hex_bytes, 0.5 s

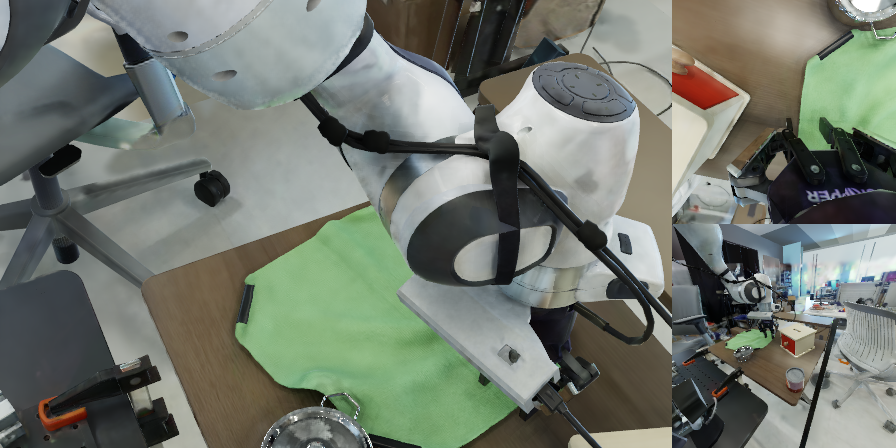R 159 725 466, -1 100 -2, -66 1 75, 46. Camera 762, 0 73 68, 100 0 0

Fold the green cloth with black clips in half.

80480081C8008008007E5
